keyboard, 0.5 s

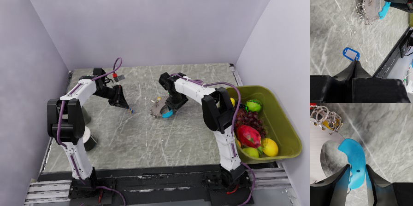R 90 827 519, 19 97 15, 65 -1 -76, 27. L -159 756 505, 75 65 12, 65 -69 -32, 2. Camera 881, -1 82 57, 100 2 0

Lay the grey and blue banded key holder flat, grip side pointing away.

R> d25 r26 s3 q20 x27 L> a4 r2 i6 e5 j4 x2
